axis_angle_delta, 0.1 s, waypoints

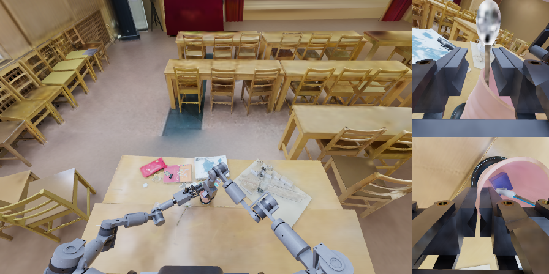R 525 -38 120, 8 6 -99, 80 59 10, 3. L 591 14 140, 53 -84 -8, -75 -51 42, 26. Camera -54 -45 1370, 68 2 -73, 1 -100 -2

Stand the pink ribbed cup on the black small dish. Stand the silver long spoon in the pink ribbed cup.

right position: -0.2 -0.2 -0.2; rotation: -0.73 0.61 -0.30 0.8; gripper: 0.0
left position: -1.0 2.0 0.0; rotation: -0.38 -0.51 -0.78 0.3; gripper: 2.7
